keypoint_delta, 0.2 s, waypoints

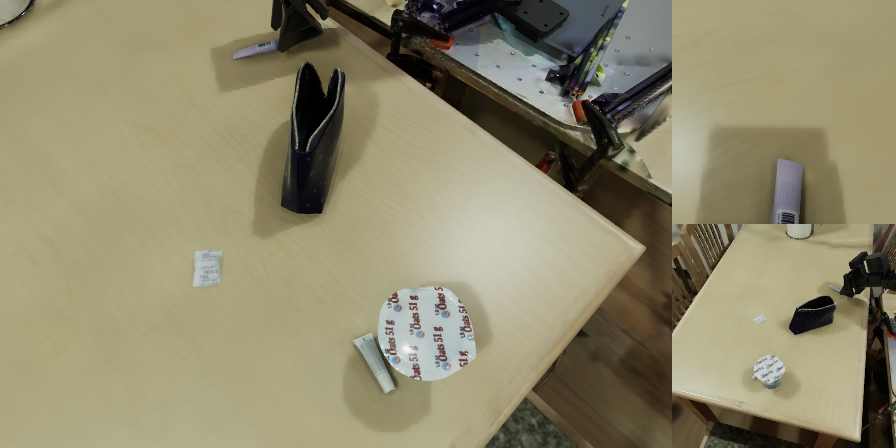R -95 513 590, -81 55 -22, -26 0 96, 49. Camera 542, -1 90 44, 100 2 0

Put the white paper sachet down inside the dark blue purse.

R504466497504503500502503490
